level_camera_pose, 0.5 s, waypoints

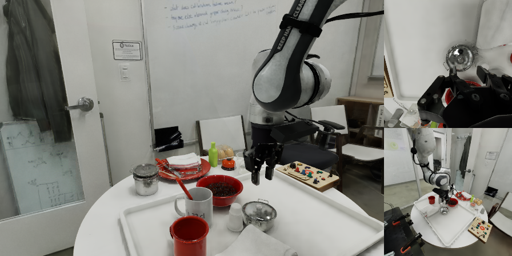R 190 304 571, 0 100 0, -86 0 -51, 46. Camera 456, -1 26 97, 100 3 0
R548576393500600500414500449046

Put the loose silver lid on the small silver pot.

R547575393500600500415500448046
